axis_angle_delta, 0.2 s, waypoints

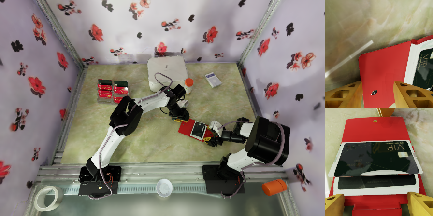R 205 -256 13, 35 74 -58, 90 -43 0, 65. L 282 -130 21, -26 -52 -81, -32 -75 58, 32. Camera -113 -2 851, 50 -1 -86, -1 -100 0

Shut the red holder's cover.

right position: -0.1 -0.1 -0.2; rotation: -0.68 0.73 0.03 1.0; gripper: 6.6
left position: -0.6 -1.0 3.1; rotation: -0.93 0.37 0.02 10.0; gripper: 3.5
